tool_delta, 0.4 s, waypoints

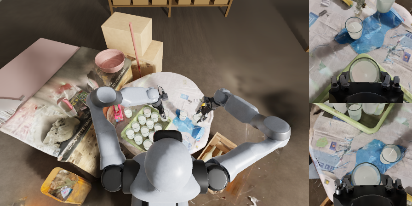R 319 1084 605, -34 94 1, 3 1 100, 68. L 73 1086 637, 33 94 5, 17 0 -99, 70. Camera 1261, 0 82 57, 100 1 0

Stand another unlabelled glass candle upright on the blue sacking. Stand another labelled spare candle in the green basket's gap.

R485503542500500500488 L482501546501501501486
